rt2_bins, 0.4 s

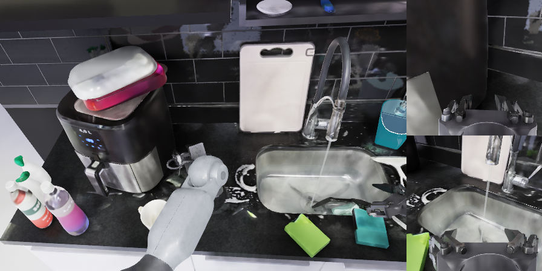R 430 -329 122, 80 23 -56, 27 -96 0, 89. L 770 149 125, 86 17 -48, 17 -98 -4, 44. Camera 72 189 899, 68 -12 -72, -26 -96 -8

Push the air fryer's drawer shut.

0 128 128 128 128 128 128 0 65 158 146 124 130 127 110
